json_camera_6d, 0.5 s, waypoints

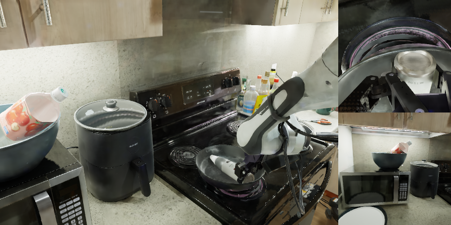R 278 241 900, -12 83 55, -86 19 -47, 49. Camera 619, 0 -92 -39
{"arm": {"position": [0.278, 0.241, 0.900], "rotation": [0.493, 0.532, -0.688, -0.861, 0.189, -0.472], "gripper": 0.049}}

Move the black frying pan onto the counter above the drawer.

{"arm": {"position": [0.278, 0.243, 0.900], "rotation": [0.491, 0.533, -0.689, -0.864, 0.195, -0.464], "gripper": 0.064}}
